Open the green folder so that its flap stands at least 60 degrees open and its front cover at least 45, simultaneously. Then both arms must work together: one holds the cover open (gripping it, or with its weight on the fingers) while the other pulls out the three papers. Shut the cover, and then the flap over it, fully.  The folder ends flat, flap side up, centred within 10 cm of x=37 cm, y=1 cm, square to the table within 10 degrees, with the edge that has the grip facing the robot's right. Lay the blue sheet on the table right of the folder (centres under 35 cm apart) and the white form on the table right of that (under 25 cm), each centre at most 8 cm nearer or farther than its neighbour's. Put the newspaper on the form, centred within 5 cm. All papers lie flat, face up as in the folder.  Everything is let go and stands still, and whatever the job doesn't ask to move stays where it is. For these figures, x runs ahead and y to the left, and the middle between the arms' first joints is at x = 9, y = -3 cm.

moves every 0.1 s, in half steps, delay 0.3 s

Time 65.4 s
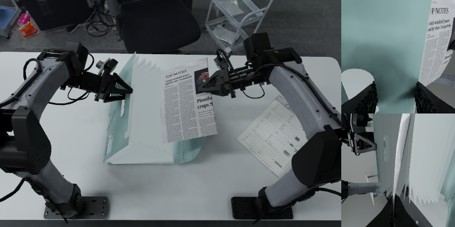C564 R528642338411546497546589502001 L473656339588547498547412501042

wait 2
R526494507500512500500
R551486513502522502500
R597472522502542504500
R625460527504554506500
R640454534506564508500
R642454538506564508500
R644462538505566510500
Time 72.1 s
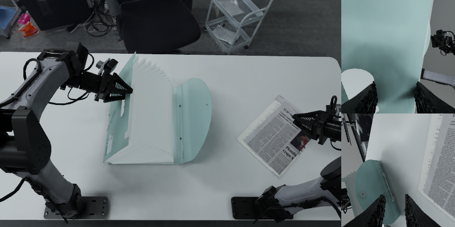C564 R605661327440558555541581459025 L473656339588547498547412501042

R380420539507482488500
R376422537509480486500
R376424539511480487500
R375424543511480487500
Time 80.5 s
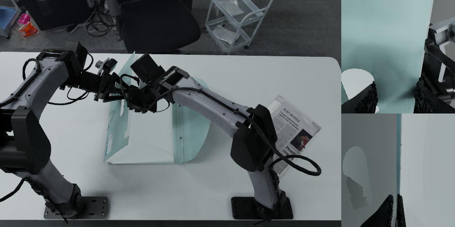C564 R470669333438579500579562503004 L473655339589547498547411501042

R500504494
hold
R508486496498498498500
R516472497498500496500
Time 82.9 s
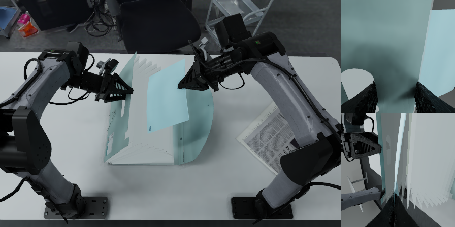C564 R512634336423564497564577501001 L474656339588547497547412500042

R507474486504500508500
R506482492502500506500
R504492502
R502502506
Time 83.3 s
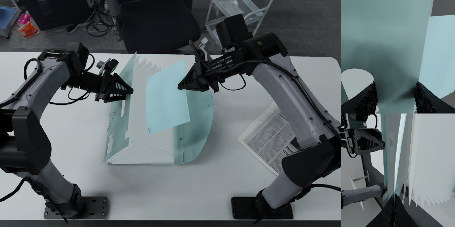C564 R512632333421561496561579502001 L474656339588547497547412500042

R500506506
R498506504
R498506504
R498506504
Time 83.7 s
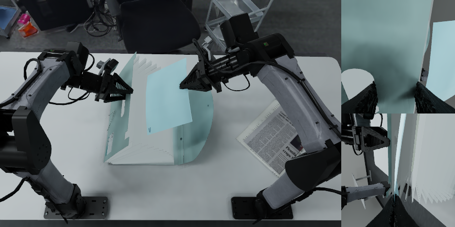C564 R513630333420559497559580503001 L474656339588547497547412500042

R498506504
R498506504
R498506504
R498506504
R498506504
R527506512500510502500
R555508519502518504500
R604504530504534508500
R636480534511544515500
R652464535519550519500
R654462537519550521500
R648472537517548519500
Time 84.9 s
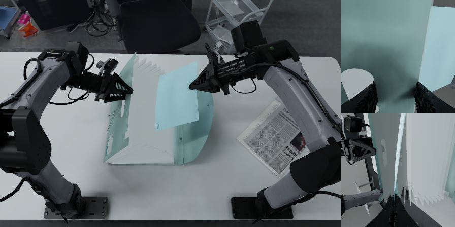C564 R524637337420560504559580492001 L474656339588547497547412500042

R646478538515548519500
R646482538515546519500
R646478536517548519500
R640500532517550517500
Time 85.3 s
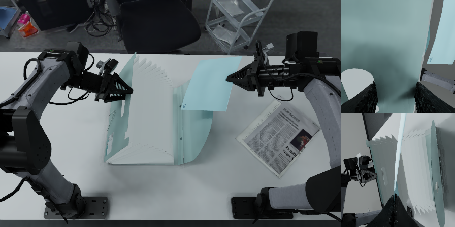C564 R552636344422553533549585480001 L474656339588547497547412500042

R631524526517552515500
R590566511510536507500
R558592505506522496500
R520612497505512488500
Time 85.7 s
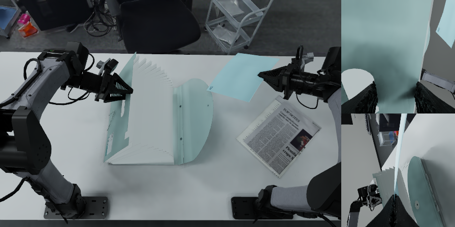C564 R580642350433545559531589468001 L474656339588547497547412500042

R503630490501508484500
R481630481503506484500
R463614480507502486500
R455574485511500489500
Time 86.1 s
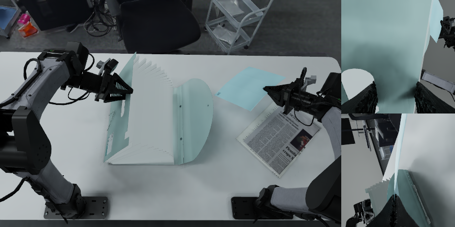C564 R586663347439546564527588462001 L474656339588547497547412500042

R458536494515500489500
R472508506517502489500
R478498507515504491500
R482492507512506493500
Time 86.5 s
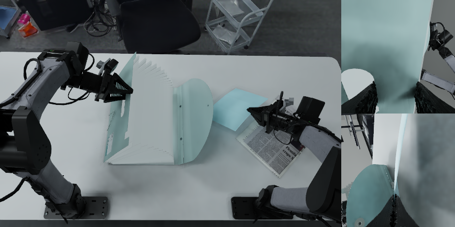C564 R577681340438549561530587460001 L474656339588547497547412500042

R480494503510506493500
R480502501510506495505
R482506499508506494505
R496526500508508494511
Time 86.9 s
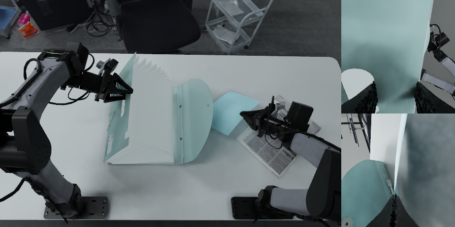C564 R572684338438549562531587463001 L474656339588547497547412500042

R508542502508508494511
R522554497508506494506
R531554492506506494500
R547520479512504493500
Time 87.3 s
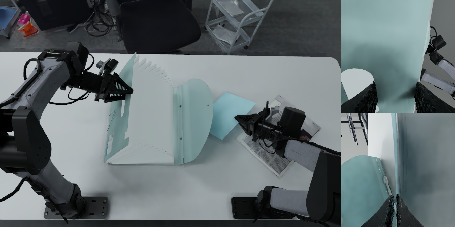C564 R569689335438548562531588463011 L474656339588547497547412500042

R558492463516500493500
R548472461514496495500
R529466456508492496500
R502476466502488500500
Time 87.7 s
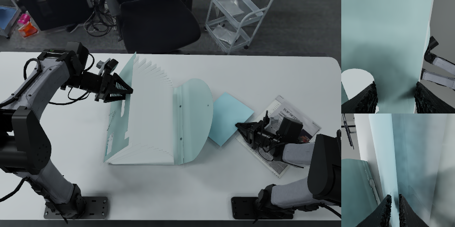C564 R574697331441550564530587460012 L474656339588547497547412500042

R491486477500490502500
R492490492498492502500
R496488498
R500486502
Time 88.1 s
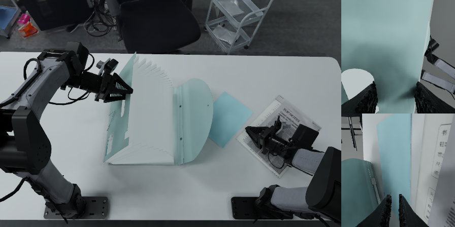C564 R580694326443548567532588465012 L474656339588547497547412500042

R502484506
R502484506
R502490502
hold
